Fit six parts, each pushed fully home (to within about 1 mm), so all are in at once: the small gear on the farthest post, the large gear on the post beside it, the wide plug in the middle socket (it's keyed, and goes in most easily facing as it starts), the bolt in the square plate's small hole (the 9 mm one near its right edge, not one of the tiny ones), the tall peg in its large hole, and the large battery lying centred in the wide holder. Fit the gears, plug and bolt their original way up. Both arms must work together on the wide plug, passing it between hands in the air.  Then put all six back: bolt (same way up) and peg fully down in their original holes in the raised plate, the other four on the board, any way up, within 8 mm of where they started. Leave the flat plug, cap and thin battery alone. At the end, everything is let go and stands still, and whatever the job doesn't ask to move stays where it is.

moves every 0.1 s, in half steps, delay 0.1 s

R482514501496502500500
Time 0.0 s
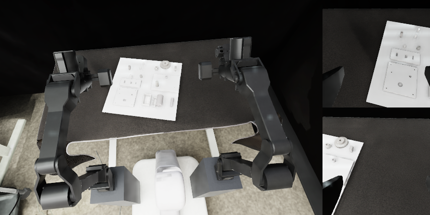C561 R553639371492566575599500511086 L430640363494566575600499509086

R464528501493502501500
R437552502486506502493
R421566504479508502493
R411576503473510501488
R411578503471512502492
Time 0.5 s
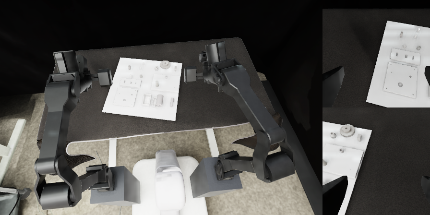C561 R537652371495576565600502506073 L430640363494566575600499509086

R407580502468512503485
R409580502466512502494
R409582502466512502489
R409580502466512502500
R411582501468512503500
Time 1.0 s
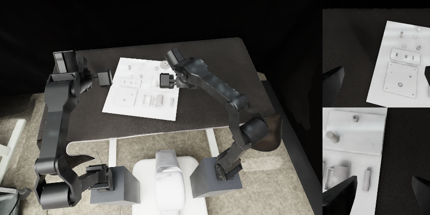C561 R515673371501591541600502494048 L430640363494566575600499509086

R411584501469512501500
R418584502473510501500
R424580503478508501500
R446562504484506501500
R462544502490504502500
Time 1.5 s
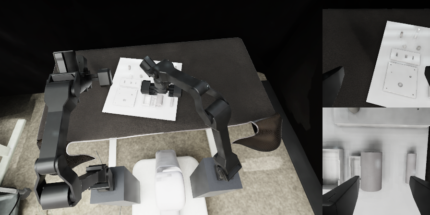C561 R496693371503598519599500486051 L430640363494566575600499509086

R482520501
R493506501
hold
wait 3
R501520503
R503538503500498500500
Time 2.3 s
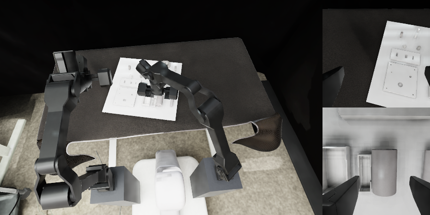C561 R494696371503598518599500484051 L430640363494566575600499509086

R503540503
R501530503
R501514503500500500469
R500506500499500502469
R500500500500500500482
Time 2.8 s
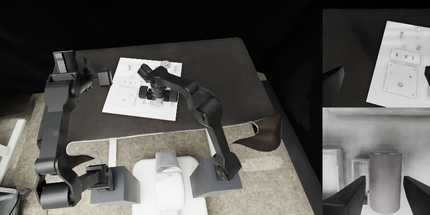C561 R494703372502598518599500485033 L430640363494566575600499509086

R503500499500500500493
R501500498500500500493
R500500500500500500493
R493476501
R486452502
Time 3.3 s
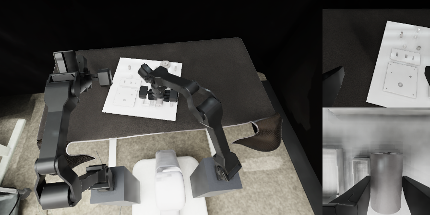C561 R494702372502598518599501485028 L430640363494566575600499509086

R445450506
R413462509500502500490
R418490511
R442508507
R476512504
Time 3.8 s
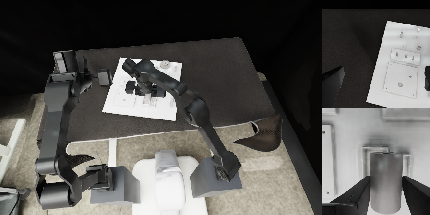C561 R479695374502598518599501485028 L430640363494566575600499509086

R493504501
hold
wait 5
R500504500
R498508499502500501490
R497514501
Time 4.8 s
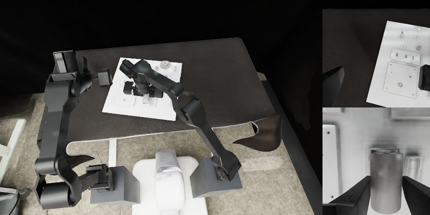C561 R477697374503598518599500485028 L430640363494566575600499509086

R499516502
R500514504
R499514506
R500514504
R499514502
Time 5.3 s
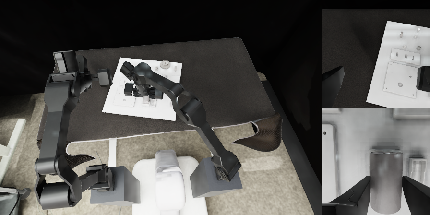C561 R477700374502598519599501484028 L430640363494566575600499509086

R500514500
R498510499
R498510499
R500508500
R500504500
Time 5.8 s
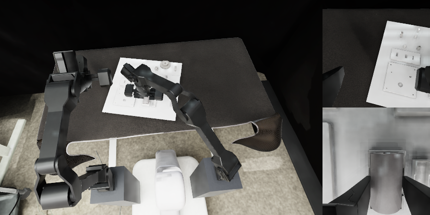C561 R477703374502598519599501484028 L430640363494566575600499509086

hold
hold
hold
R500502500502500501517
R502502501502500501517
R500502500501500498513
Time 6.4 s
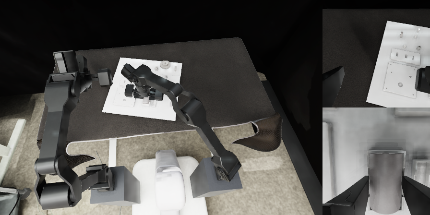C561 R477703375501598520599502485047 L430640363494566575600499509086

hold
hold
hold
R500486500
R501476498
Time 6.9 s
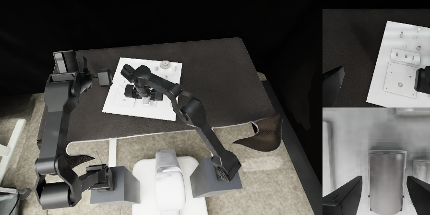C561 R477703374503598519599500484046 L430640363494566575600499509086

R501464498
R501458498
R510464516510488502500
R518472532521478503500
R525480547533464504493
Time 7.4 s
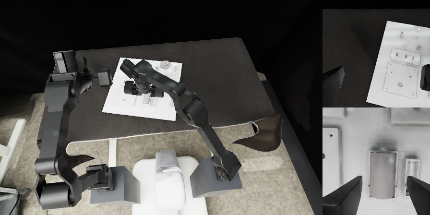C561 R479694377499597526600503492046 L430640363494566575600499509086

R529482553540458505493
R531484552543452506500
R531484553546450505500
R531488552545452507500
R530492551541454506500
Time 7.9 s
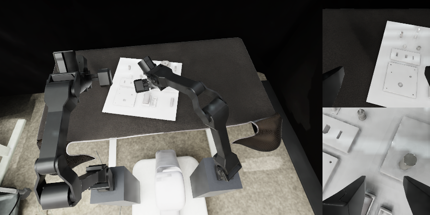C561 R487691390476581553594505534038 L430640363494566575600499509086

R527496543531464503500
R522500534523474502500
R510502518511488500500
R502502505
hold
